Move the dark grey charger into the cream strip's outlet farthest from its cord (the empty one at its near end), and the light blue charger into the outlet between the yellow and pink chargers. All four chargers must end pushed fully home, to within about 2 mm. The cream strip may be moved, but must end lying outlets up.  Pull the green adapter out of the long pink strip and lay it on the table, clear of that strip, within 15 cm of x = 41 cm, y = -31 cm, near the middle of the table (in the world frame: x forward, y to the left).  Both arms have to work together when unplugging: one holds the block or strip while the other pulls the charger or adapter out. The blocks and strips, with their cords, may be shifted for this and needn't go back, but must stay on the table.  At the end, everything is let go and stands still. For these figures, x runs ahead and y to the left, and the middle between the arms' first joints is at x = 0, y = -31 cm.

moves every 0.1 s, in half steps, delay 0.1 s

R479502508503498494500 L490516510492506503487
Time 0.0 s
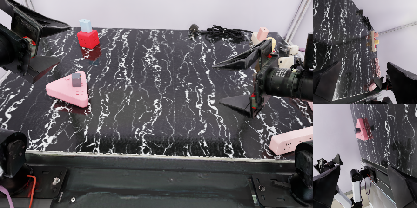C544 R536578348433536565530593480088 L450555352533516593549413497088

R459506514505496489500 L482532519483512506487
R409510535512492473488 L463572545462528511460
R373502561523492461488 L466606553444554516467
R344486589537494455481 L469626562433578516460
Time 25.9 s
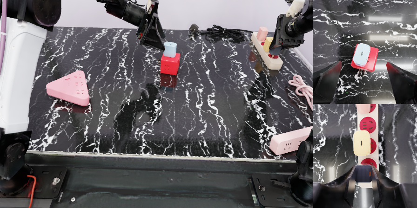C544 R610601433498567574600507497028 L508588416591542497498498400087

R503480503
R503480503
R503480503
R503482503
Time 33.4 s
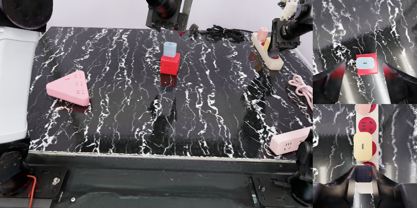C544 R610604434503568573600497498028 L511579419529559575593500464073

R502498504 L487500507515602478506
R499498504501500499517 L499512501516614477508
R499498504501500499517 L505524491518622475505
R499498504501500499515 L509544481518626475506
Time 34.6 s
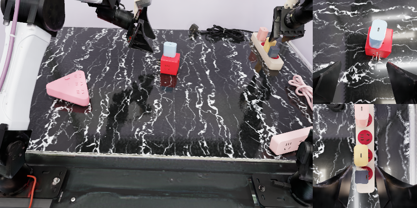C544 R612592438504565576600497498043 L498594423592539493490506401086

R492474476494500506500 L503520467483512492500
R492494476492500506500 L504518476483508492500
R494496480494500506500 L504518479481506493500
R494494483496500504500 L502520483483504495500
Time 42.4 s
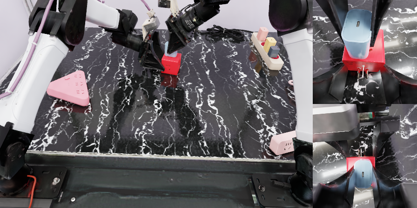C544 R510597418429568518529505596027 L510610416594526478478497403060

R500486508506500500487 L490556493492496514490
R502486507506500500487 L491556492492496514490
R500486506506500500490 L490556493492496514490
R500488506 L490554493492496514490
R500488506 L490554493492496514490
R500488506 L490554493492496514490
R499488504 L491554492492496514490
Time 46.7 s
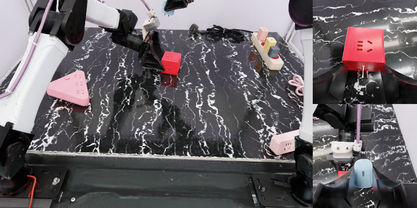C544 R506563425419549533526479594027 L510610416594526478478498403060

R505576491476502494490 L450664463473488552490
R506556494483502495490 L450664463473488552490
R501526496491502497490 L450664463473488552490
R500504497 L450664463473488552490
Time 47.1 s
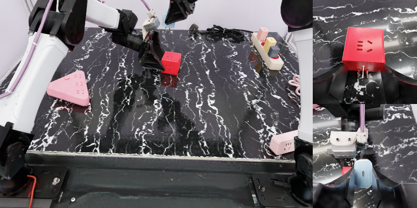C544 R507573423421555527525489596027 L510610416594526478478498403060

L450664463473488552490
L450664463473488552490
R500496500 L450664463473488552490
R499492501 L450664463473488552490
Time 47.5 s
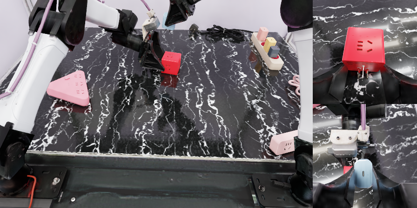C544 R507574423421555527526490596027 L510610416594526478478498403060

R500492503 L450664463473488552490
R499488504 L450664463473488552490
R499488504 L450664463473488552490
R499488504 L450664463473488552490
R500488503 L448664465473488552490
R500490503 L450664463473488552490
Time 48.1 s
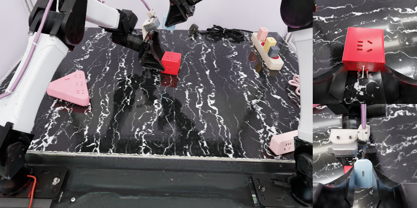C544 R507574423421555527526491596027 L510610416594526478478498403060

R500490503 L450664463473488552490
R499490501 L450664463473488552490
R500492500 L450664463473488552490
R500492500 L450664463473488552490
R519494507500508500490 L463620473480490539490
R536496515500516500490 L475578482487494526490
R581502530494536500490 L487536490493498513490
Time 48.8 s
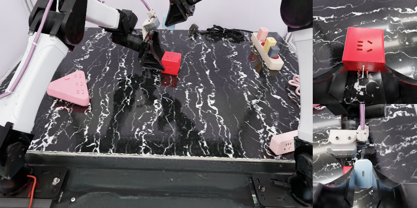C544 R508574424421555528527490596027 L510610416594526478478498403060

R624506546490554502490 L499494499500500500490
R660506561487572502490 L499496499500500500524
R673504570487580502490 L499498499499500501524
R673506570487584502490 L499500499499500501521
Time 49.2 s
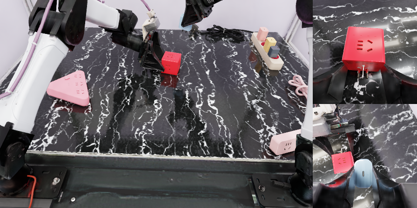C544 R525576429430558543550495587027 L509611416594528478478497402072

R669508569487584502490 L501488501
R669514564487584502490 L497472506504502493500
R671516563484584502490 L490460507503502491500
R679520567484586502490 L469428509504490496500
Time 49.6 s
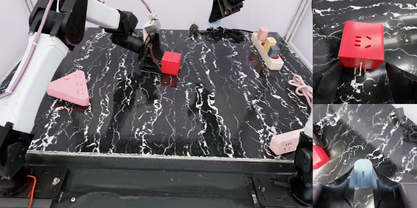C544 R551577439453561563580500560027 L509612415593530478479495402083

R683524574483588500490 L449396510504480498500
R681540570480584501490 L432368505509454505500
R677564558475580503490 L420340515514432511500
R659576535475562503490 L434342531524432509500
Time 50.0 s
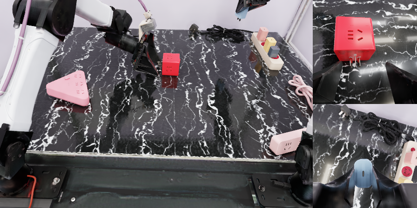C544 R578574451481561577597501524027 L502608409592536485489486402083

R646574523476544502490 L459352555531442502500
R613564511482526502490 L482396560525460497500
R588552506484514502490 L487446543514476497500
R552546497487506502490 L490468531508486494500
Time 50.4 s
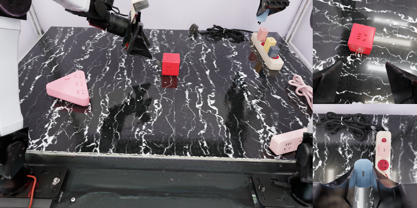C544 R602580456498566575600503500027 L495592411590542512516495401083

R527540498489502500490 L494466524510492493500
R511538497490498502490 L496464521511494491500
R506536500492498500490 L496462521513496493500
R504536501493496502490 L495462520513498493500
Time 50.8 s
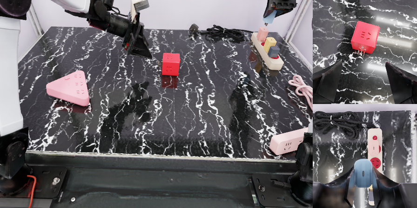C544 R605580455500567574600503498027 L495593412590542514518494402083

R504538501493496502490 L495466514511500494500
R504538501492496500490 L497470509508500494500
R504538501492498500490 L503472503507502496500
R506538503492498500490 L506482497
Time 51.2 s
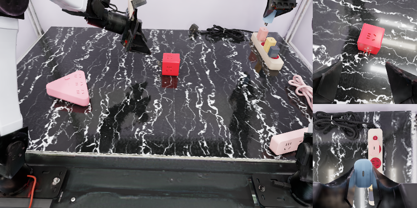C544 R605580456499567574600503498027 L494589415590540518521499402083

R504536501493498502490 L506492494
R504526498 L506502494
R503508497 L504504496
R500494500 L504504496
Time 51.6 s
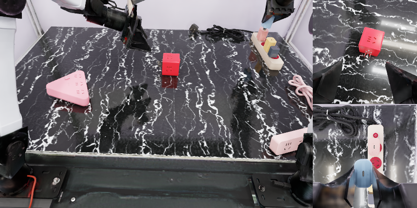C544 R606586455498570571600504499027 L494588415590539518520500402083

R499492501 L503504497
R497492503 L503506497
R497492503 L501506499
R499492501 L501506499
R499492501 L500506500
R499492501 L500506500
R499492501 L500506500
R499492501 L500504500
R499492501 L500504500
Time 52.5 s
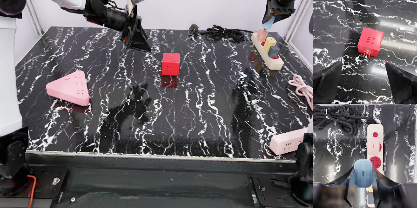C544 R606586455498570571600504499027 L494588414591538518519499402083

R499492501
R499492501
R499492501
R499492501
R499492501
R499494501
R501494501
R509500503506500503490
R516506504509502508490
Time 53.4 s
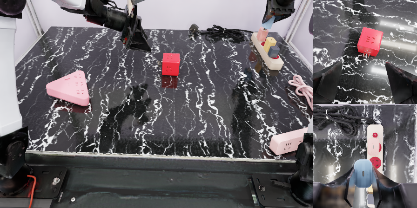C544 R606586456498570571600504499027 L494588414591538517519499402083

R521522504510500510490
R530530501512502511490
R528522502512504508490
R518508504510502507490
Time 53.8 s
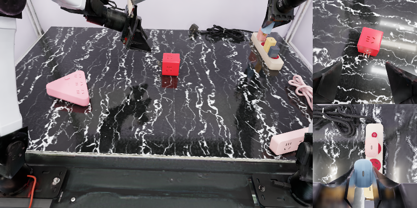C544 R608592456495569573600508499027 L494588414591539517519498402083

R507486507510500504490
R499480507509500503490
R499486501
R499488499
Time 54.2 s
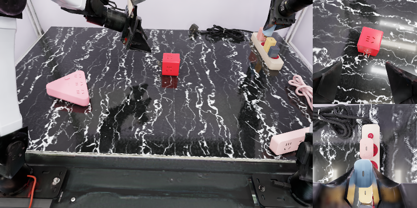C544 R610593456495566575600509499027 L494588414591539517519498402083

R499488499
R499488499
R499488499
R501488499
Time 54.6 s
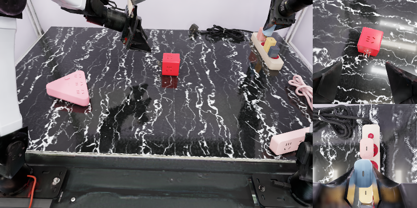C544 R610593456495566575600510499027 L494588414591539517519498402083

R501492499
hold
R501508496
R501510496
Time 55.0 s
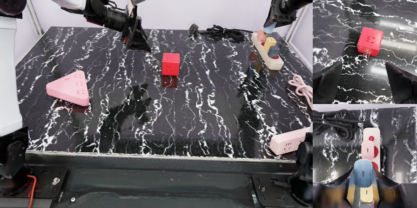C544 R610591457494564577600510499027 L494588414591539517519498402083

R501510496
R501508496
R501508496
R501508496
R501508496
R503506497
R500506497
R500504497
R500504497
R499504499
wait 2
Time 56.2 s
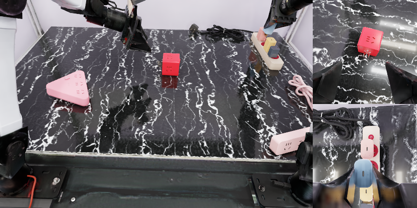C544 R610592456494565576599510499027 L494588414591539517519498402083

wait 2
R504500501
R507500501
R508500500
R511500500
R510498501
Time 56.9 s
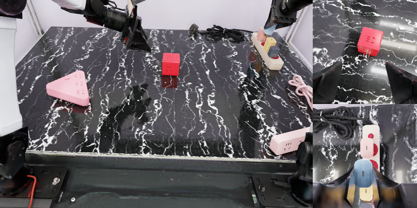C544 R610592456495565575599510498027 L494588414591539517519498402083

R507498501
R504498501
hold
hold
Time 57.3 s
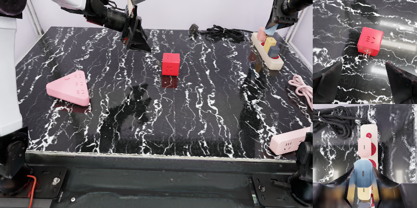C544 R612592456495566575599510498027 L494588414591539517519498402083

hold
hold
hold
hold
hold
R500498503
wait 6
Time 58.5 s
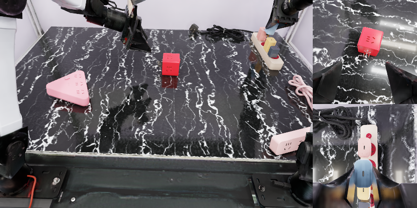C544 R612591456495565576599510498027 L494588414591539517519499402083

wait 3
R499512501
R499522501
R499534501
R500548500
R498560496
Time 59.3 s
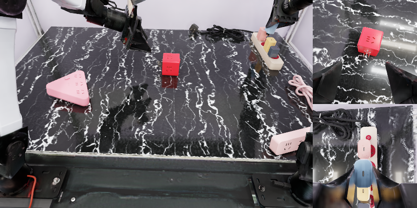C544 R612592457495564577600510499027 L494588414591539517519499402083

R498566493
R498556496
R500550497
R499544499
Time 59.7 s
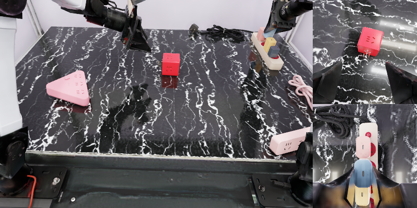C544 R612596456495564576600510499027 L494588414591539517519499402083

R498546496
R500546497
R500544497
R500542497
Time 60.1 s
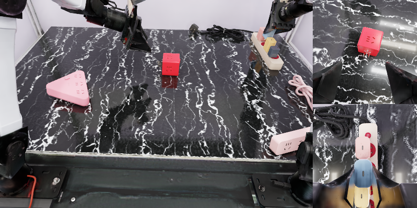C544 R612597456495564577600510499027 L494588414591539517519499402083

R501542499
R501542499
R503542497
R497568486487500499490
R491586472479500496490
R485612449466500495490
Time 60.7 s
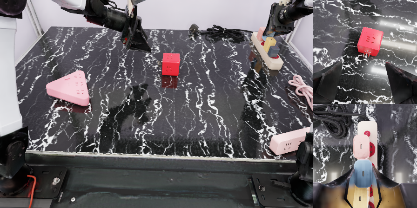C544 R612601456495564576600510499027 L494588414591539517519499402083

R478632430453500494490
R477680393436500497490
R469728358418500499490
R466752338408500501490
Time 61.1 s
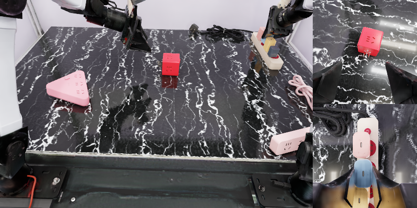C544 R612602456495564576600509499027 L494588414591539517519499402083

R461772320400500501490
R463768321401498500490
R461764323401498500490
R461764323401498500490
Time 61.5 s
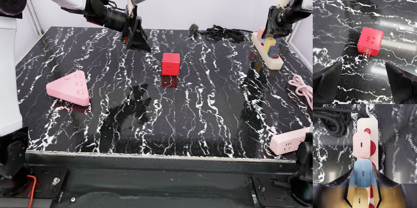C544 R612602456496564576600507498027 L494588414591539517519499402083

R461764323401498500490
R463764321402498501490
R464764323401498503490
R464764323402498504490
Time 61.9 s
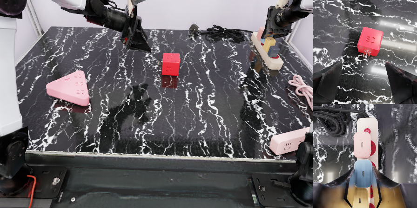C544 R611602456498565576600505498027 L494588414591539517519499402083

R464764323401498505490
R464764323401498505490
R464764323401498505490
R464764323401498505490
R464764323401498505490
R464764323401498505490
R464764323401498505490
R474692368426498502490
R484620416452498498490
R493550461474498495490
R503486503496500493490
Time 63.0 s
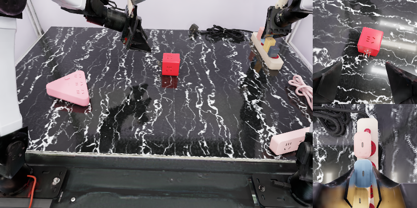C544 R611602456499564577600504498027 L494588414591539517519499402083

R501492501494500494490
R500496497494500494490
R500496497494502494514
R500494497496502496507
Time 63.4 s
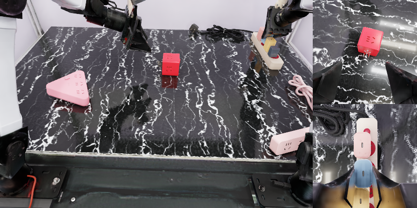C544 R612602456499565576600503499027 L494588414591539517519499402083

R500494497496502496505
R500494497496502496500
R500494497491502497500
R497496497490500499500
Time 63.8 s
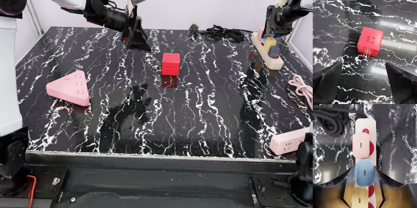C544 R612601456501566575600501498033 L494588414591539517519499402083

R496496496486500500500
R496502493482500502500
R496508490479500502500
R497512486477500503500
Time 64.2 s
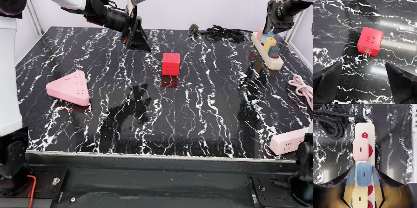C544 R613597458501568573600500498033 L494588414591539517519499402083

R495520482480500503500
R494522480485500505500
R492522482489500503500
R495516487493500502500
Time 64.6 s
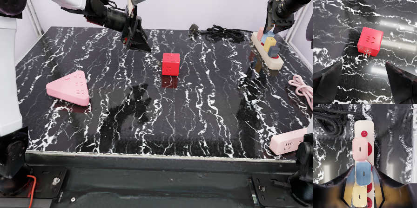C544 R613598457501572569600501498033 L494588414591539517519499402083

R496512493
R497510494
R496510496499500501481
R497510497499500501481
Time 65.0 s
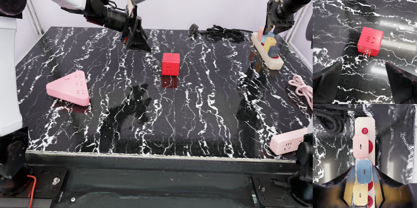C544 R612598456501573568600501498031 L494588414591539517519499402083

R497508497499500501486
R498506496499500501487
R498506496499500501487
R498506496
